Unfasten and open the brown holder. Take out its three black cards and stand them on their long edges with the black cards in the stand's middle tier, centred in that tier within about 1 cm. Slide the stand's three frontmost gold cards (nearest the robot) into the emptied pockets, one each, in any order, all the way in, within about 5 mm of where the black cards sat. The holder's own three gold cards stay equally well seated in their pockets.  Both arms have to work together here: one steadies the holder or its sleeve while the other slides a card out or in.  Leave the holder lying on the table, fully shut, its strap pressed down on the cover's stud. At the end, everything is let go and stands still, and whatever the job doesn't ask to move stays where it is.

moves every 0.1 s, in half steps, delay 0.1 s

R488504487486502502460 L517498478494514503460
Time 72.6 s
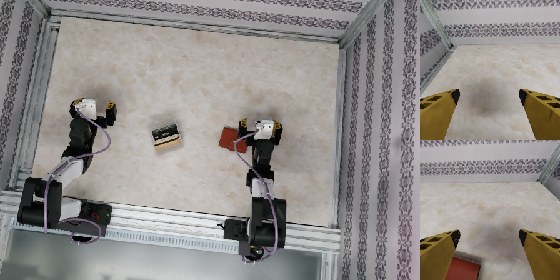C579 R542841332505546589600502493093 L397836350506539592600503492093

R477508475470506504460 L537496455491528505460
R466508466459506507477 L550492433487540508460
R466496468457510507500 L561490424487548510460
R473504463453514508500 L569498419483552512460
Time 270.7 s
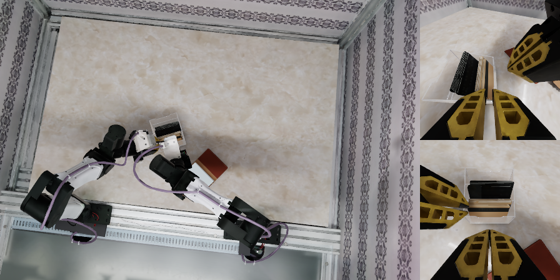C579 R466845306484578560596498528000 L453846315582552523529497404009

L499520488494502503500
L497514492494500503500
L495514493494500503500
L495514491494500503500
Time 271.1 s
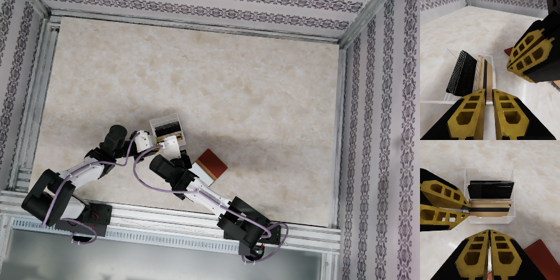C579 R466845306484578560596498528000 L453847315582552523529496404009

L495514491494500503500
L495514491494500503500
L495516489494500503500
L493518489494500503500
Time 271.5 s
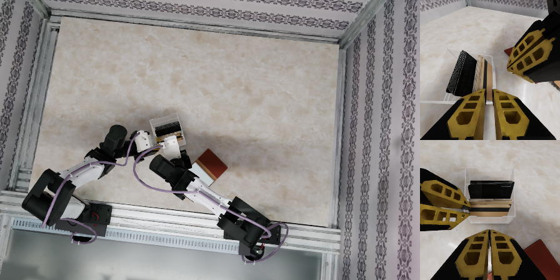C579 R466845306484578560596498528000 L453847315582552523529497404009

L492520487492500503500
L490522485493500505500
L490522483493500505500
L488524481491500505500
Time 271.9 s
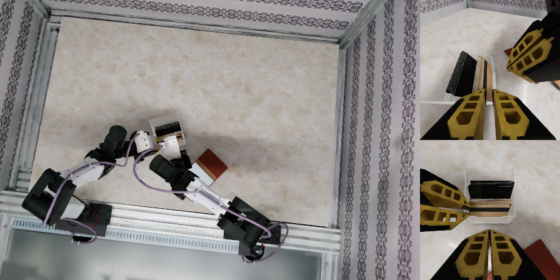C579 R466845306484578560596498528000 L453847315583551523528498404009

L487524477491500505500
L485524476491500505500
L484524472489500507500
L482524470489500507500
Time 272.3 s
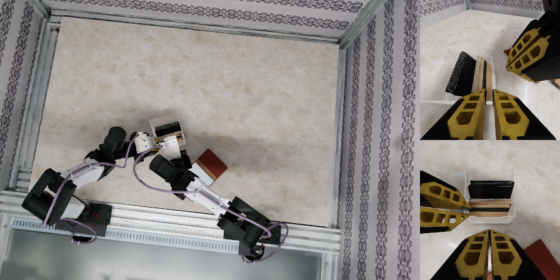C579 R466845306484578560596498528000 L453847315583550524528499404009

L482524470487500508500
L482522468489500507500
L480520468487498508500
L480520466487498508500
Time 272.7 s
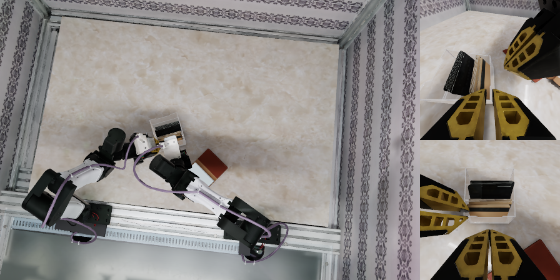C579 R466845306484578560596498528000 L453847313584549524528499404009

L483520472487498508500
L483518478489498507500
L486518482489498507500
L486518482489498507500
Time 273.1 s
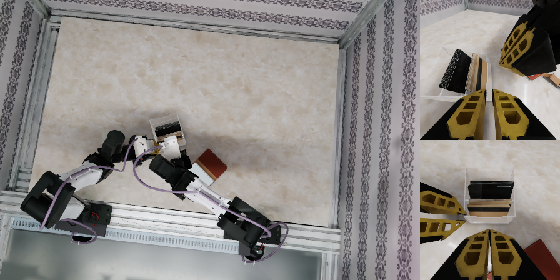C579 R466845306484578560596498528000 L452848312584549523527499404009

L486518482489498507500
L486518482489498507500
L486516484489498507500
L488516487489498507500
L491514491491498505500
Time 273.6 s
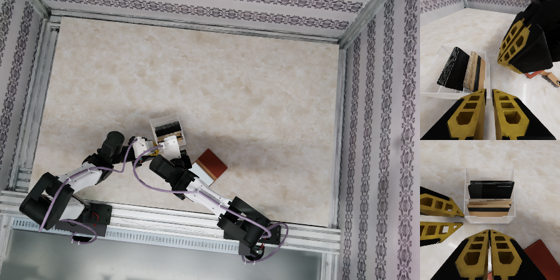C579 R466845306484578560596498528000 L451850310582552522528496404009

L503492508
L510476519509498493500
L512476519511500493500
L512476519511500493500
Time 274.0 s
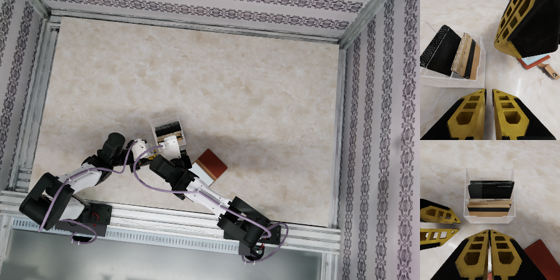C579 R466845306484578560596498528000 L449853307580557519529491405009

L512476519511500493500
L512478517509500493500
L510480515509500493500
L507484511505500495500
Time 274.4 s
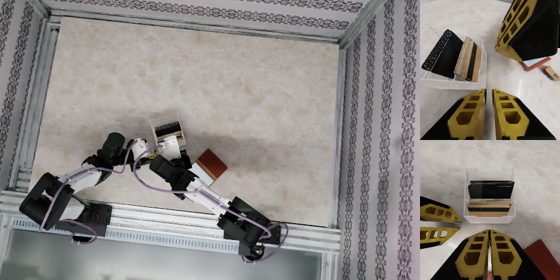C579 R466845306484578560596498528000 L449852308581556520529493404009

L505490507
L502494504
hold
hold
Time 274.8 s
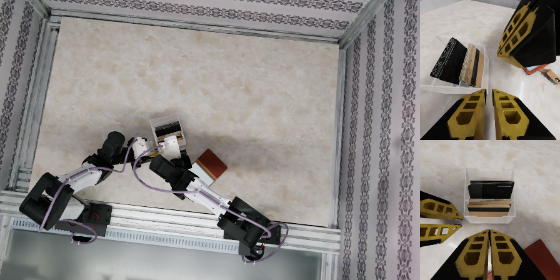C579 R466845306484578560596498528000 L450850309582554521529495404009

hold
R498500502495514507512 L494494497500500500505
R497500506490526513512 L487488493500500500505
R497500508484538518509 L483482494494500497500
R495502509482544518500 L479486490487502495500
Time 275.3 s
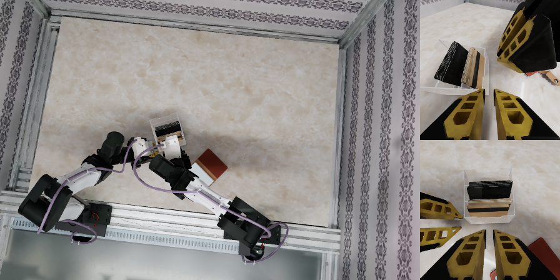C579 R465844306484579559597503523011 L450848310582552522529496404013

R501512506478548517500 L475492493475502493500
R508520503476550515500 L477492493469502490500
R510522503474552515500 L481484490464504486500
R512520503474552517500 L482482488462504482500
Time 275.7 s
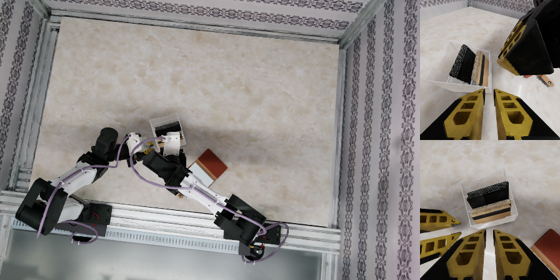C579 R462842308487582556599515502011 L447845312584550521530489405013

R510520503474552517500 L482482486459504481500
R510522501472550517500 L482482484457506481500
R510524501472550517500 L488492481466506486500
R512526501470550518500 L495502478473506493500
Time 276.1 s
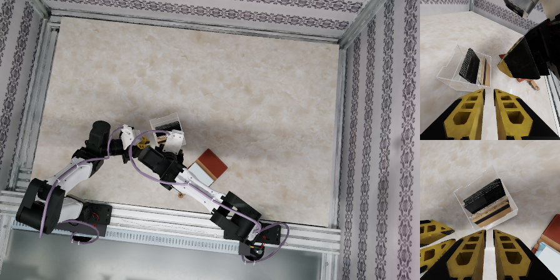C579 R461841310490585552594525478011 L444841314589544516529474408013

R512526499470550518500 L497512474477506497500
R510524499470550518500 L497514476482504500500
R510526497470550516500 L496514480484504500500
R509530495468550516500 L496514482486504500500
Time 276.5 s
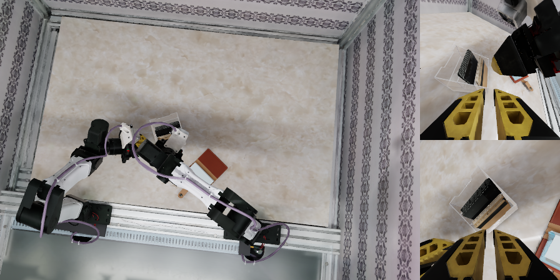C579 R461841312491588546583532455011 L444840313590542513527469409013

R511534493468550516500 L496514486488504501500
R515538492468550516500 L497512490492502501500
R515538490468550516500 L497510494
R511536493468550518500 L498504498
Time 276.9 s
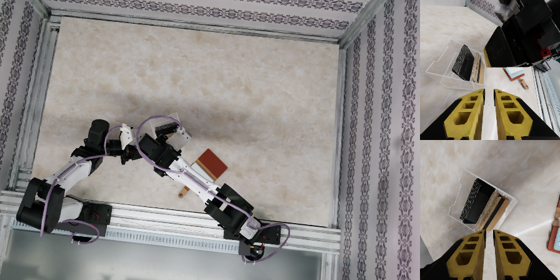C579 R460842313491591540567535435011 L444842311590543509526464410013

R509534493468550518500
R507534493468550518500
R509534491466550518500
R509534489466550518500
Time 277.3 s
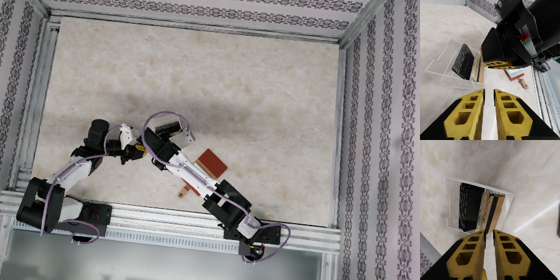C579 R460843315488594533546535418011 L444842311590543509526463411013

R510532487471536512500
R508528487476524505500
R508526485482512498500
R508524487483508496500
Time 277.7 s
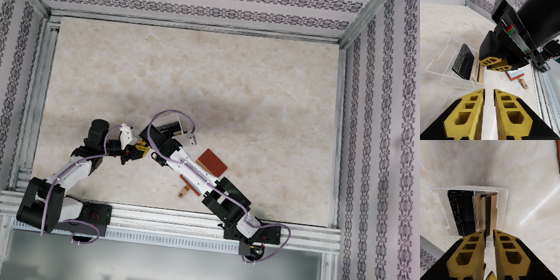C579 R460845315485595528530532410011 L444842311590543509526463411013

R511524489485506496500
R511524489485504496500
R511520491487504495500
R509512493492502497500
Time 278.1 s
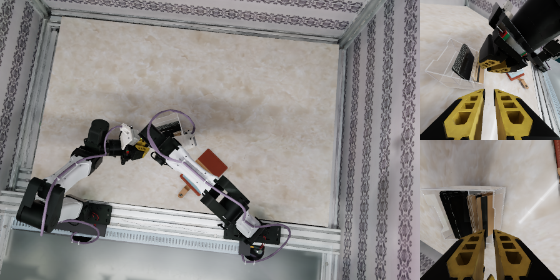C579 R461847314486596525528528408011 L444842311590543509526464410013

R503504496
hold
hold
hold
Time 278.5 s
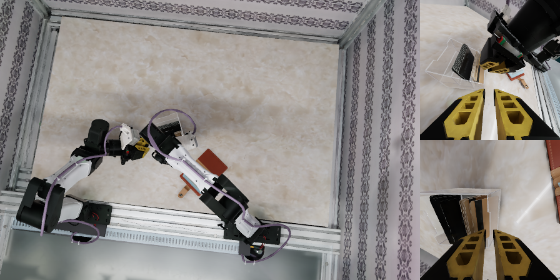C579 R462848314488597522528524407011 L444842311590543509526464410013

hold
R500504502
R498508504
R498510504
R499514506
R499518506
R497518508
R497516508
R497512506
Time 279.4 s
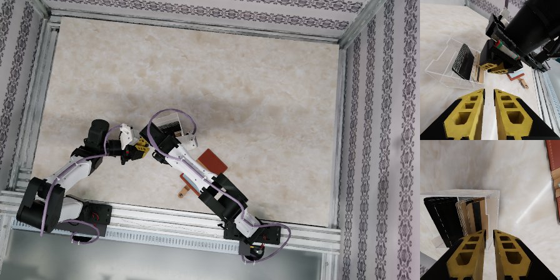C579 R462849314489597521528523407011 L444842311590543509526464410013

R497510506
R497508506
R497510506
R498510504
R500510500
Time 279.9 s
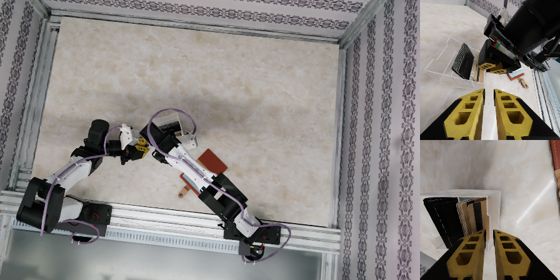C579 R462850314488597522527524407011 L444842311590543509526464410013

R502508498
R500504500
hold
hold
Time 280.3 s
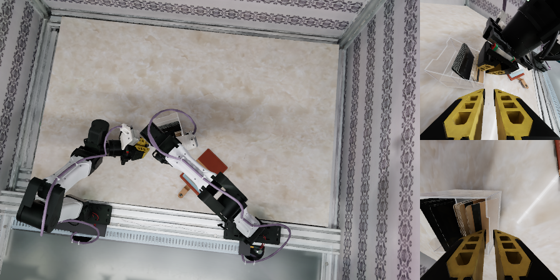C579 R462851314488597522527524407011 L444842311590543509526464410013

hold
hold
R502500500500500498495
R502500500500500498495
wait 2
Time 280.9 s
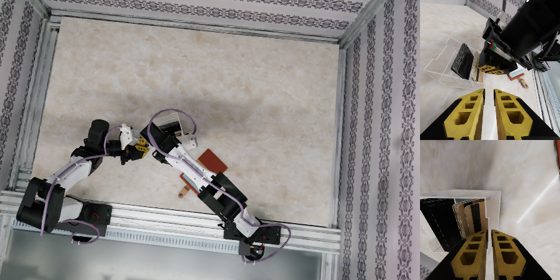C579 R462851314488597522527524407005 L444842311590543509526464410013

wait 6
R498498498
R495498495
R495498491
R495498489
R496498486
R494498485
R494498483500496500500
R494498483
R496498482
R496498482
R496498482
R496498482
R494498483
R496498484
R496500484
R499500488
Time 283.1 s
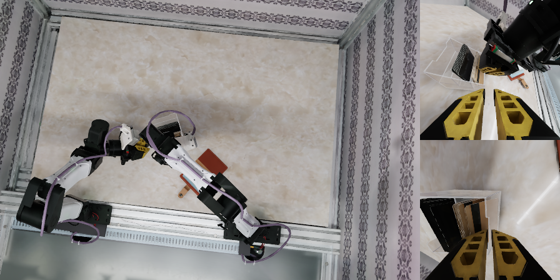C579 R461851314488597523528525408006 L444842311590543509526464410013

R501500488
R501498490
R500498486
R500498482
R500498480496496502500
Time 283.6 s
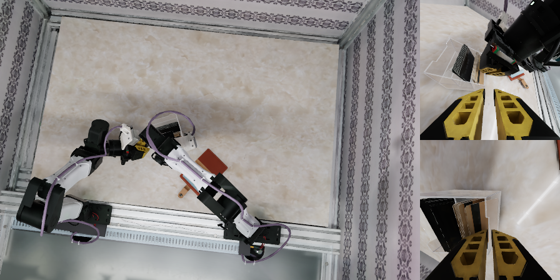C579 R461851314488596523529526408005 L444842311590543509526464410013

R502498480
R504496479
R504496479494496501500
R503496477494496499500
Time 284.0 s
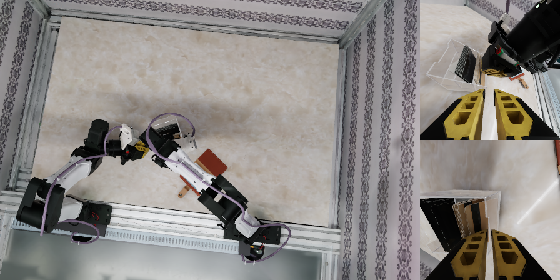C579 R461851312487596524529527408005 L444842311590543509526464410013

R503496477494496499500
R506496479494496499500
R506496481494496499500
R506496485494498501500
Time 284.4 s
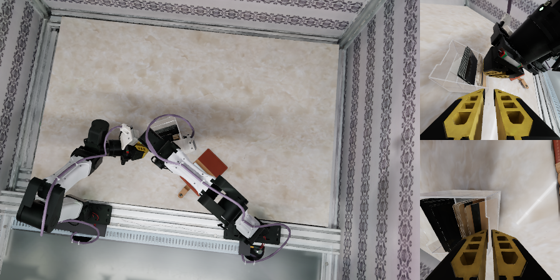C579 R460851311487596524530527409005 L444842311590543509526464410013

R506496485494498501500
R506496485494498499500
R507496487494498499500
R507496491
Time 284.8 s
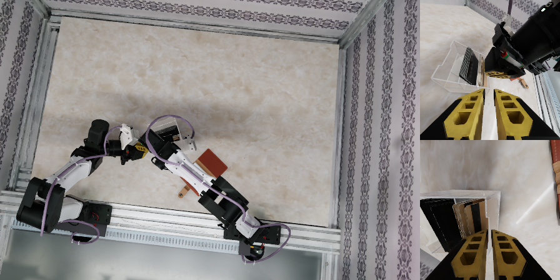C579 R460851310487596524531527409005 L444842311590543509526464410013

R505496491
R505496495
R504496500
R504496502
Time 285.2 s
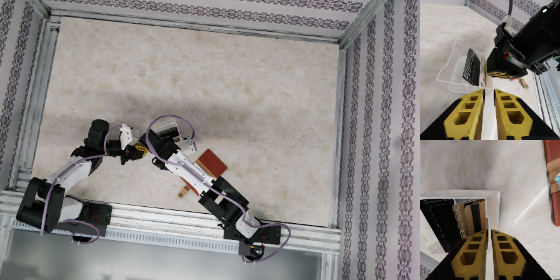C579 R461851309487597521532524408005 L444842311590543509526464410013

R502496504
R501496506
R501496506
R501496506
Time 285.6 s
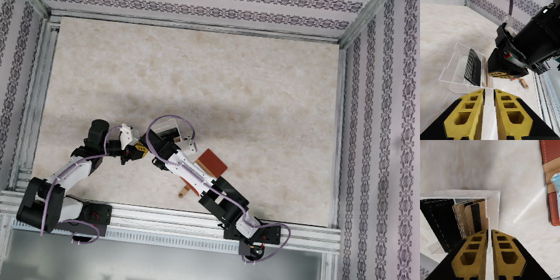C579 R461851308487597520532523408005 L444842311590543509526464410013

R499496506
R498496504
R498496504
R498496504
R498496504
R498496504
R498496504
R498496504
R498496504
R499496506
R497496506
R497496506
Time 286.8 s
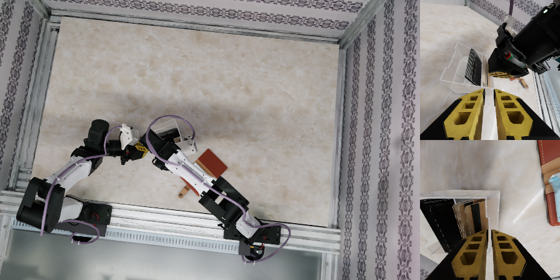C579 R461851308488597520532523408005 L444842311590543509526464410013

R495496509
R495496513
R494496515
R490498517
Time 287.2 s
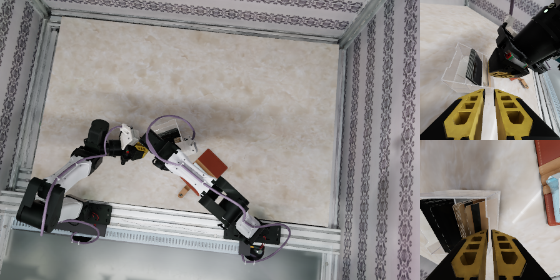C579 R462851308488597519532522408005 L444842311590543509526464410013

R490500515
R492502513
R495506511
R495506511
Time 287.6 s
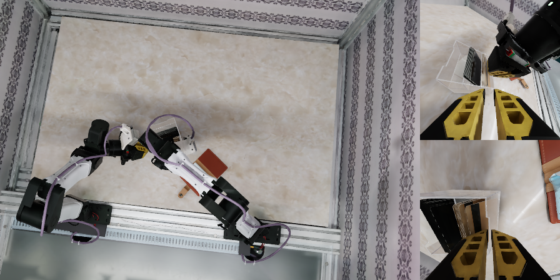C579 R461849309487597520532523408005 L444842311590543509526464410013

R495506511
R495506511
R495506511
R495508509
R495508507
R497510504
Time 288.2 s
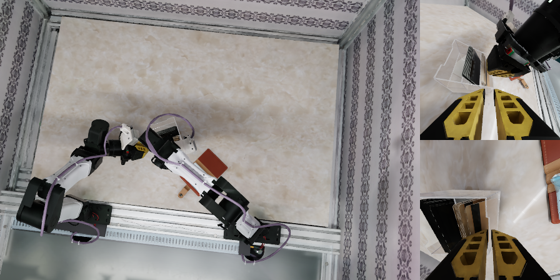C579 R461849309487597520532523408005 L444842311590543509526464410013

R496506502
R498502502
hold
hold
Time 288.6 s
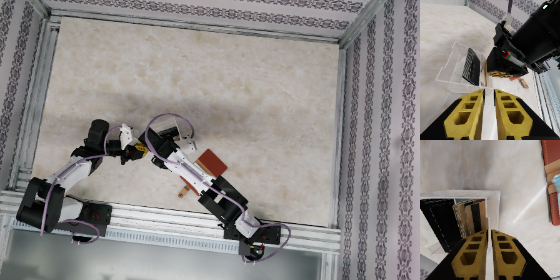C579 R461850309488597519533522408005 L444842311590543509526464410013

hold
R498500502502500502507
R498500502502500502507
R502502500500500500505
R505502495
